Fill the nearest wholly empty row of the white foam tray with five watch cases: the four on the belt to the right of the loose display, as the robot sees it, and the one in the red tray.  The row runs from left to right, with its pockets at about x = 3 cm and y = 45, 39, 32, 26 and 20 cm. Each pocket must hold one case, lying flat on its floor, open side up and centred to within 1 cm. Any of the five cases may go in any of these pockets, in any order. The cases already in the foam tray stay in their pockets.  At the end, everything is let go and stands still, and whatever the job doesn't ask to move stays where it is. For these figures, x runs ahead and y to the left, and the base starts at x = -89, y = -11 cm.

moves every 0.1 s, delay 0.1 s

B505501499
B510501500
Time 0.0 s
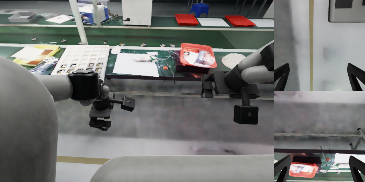C546 R564583325502594533400501503089e622549249 L471615323500600500499500400089e415528270

B515502500
B518503500
B519504500
B519504500
B519504500
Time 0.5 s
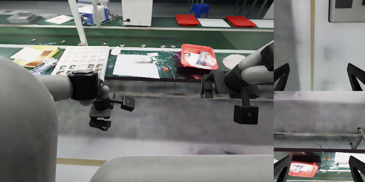C546 R565585321502594533400501504089e622552245 L471617319500600500499500400089e415531266

B519504500
B519504500
B519504500
B519504500
B519504500
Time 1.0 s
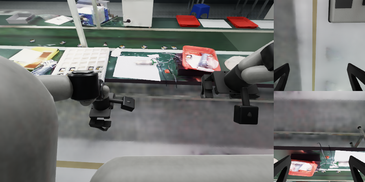C546 R568587326501594533400501503089e626553250 L474618323500600500500500400089e419532270

B519504500
B519504500
B518504500
B518504500
B518503501
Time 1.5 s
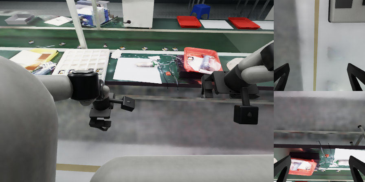C545 R565582324502594533400501504089e622549248 L471614322500600500498500400089e415527270

B519503500
B519503500
B519504500
B519504501
B519504501
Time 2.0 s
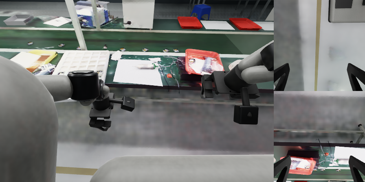C546 R560584327501594533400501502089e619550252 L467616324500600500500500400089e411529270

B519504500
B519504500
B519504500
B519504500
B519504500
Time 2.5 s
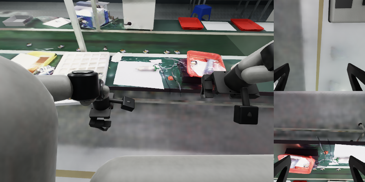C546 R566583325502594533400501504089e623550248 L473615323500600500498500400089e417529271

B519504500
B519504500
B519504500
B519504500
B518504501
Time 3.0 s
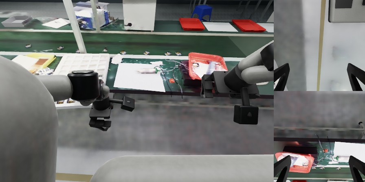C547 R565585323502594533400501504089e622552246 L471617321500600500498500400089e415530268

B518504501
B518504500
B519504500
B519504500
B519504500
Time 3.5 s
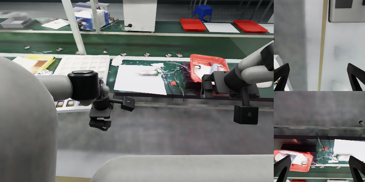C546 R564584326502594533400501504089e622550250 L471616324500600500498500400089e415529271

B519504501
B519504501
B519503501
B519503500
B519504500
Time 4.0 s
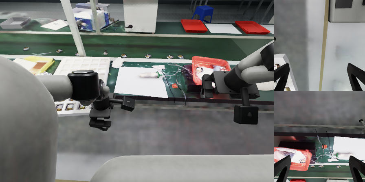C546 R563583325502594533400501503089e621549249 L469614323500600500499500400089e414528269

B519504501
B519504500
B519504500
B519504501
B519504501
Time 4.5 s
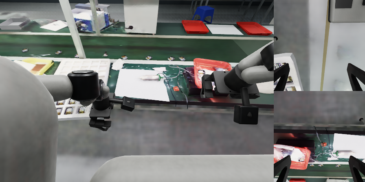C546 R562580323502594533400501503089e619547247 L468612320500600500499500400089e412526267

B519504500
B519504500
B518504501
B518504501
B518504500
